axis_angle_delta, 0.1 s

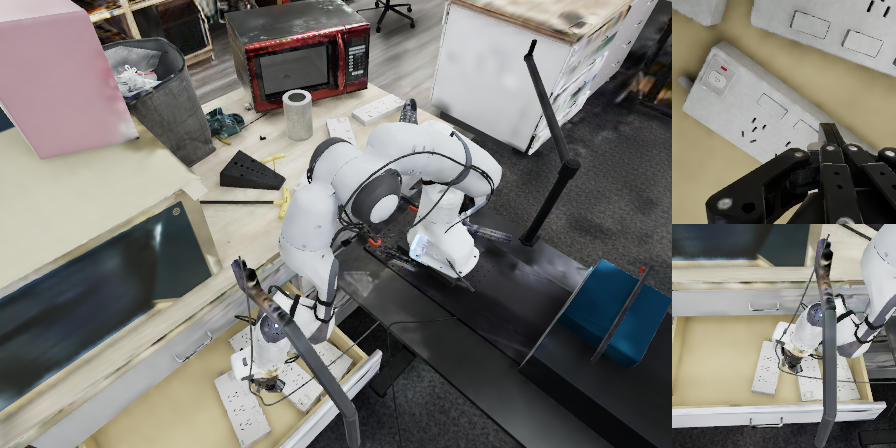R 638 -84 -222, 21 -13 -97, -35 91 -19, 0. Camera 760 334 921, -47 -46 -76, -70 71 0

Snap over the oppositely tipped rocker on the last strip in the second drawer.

position: 4.5 3.5 -1.3; rotation: 0.49 -0.79 -0.36 9.5; gripper: 0.0
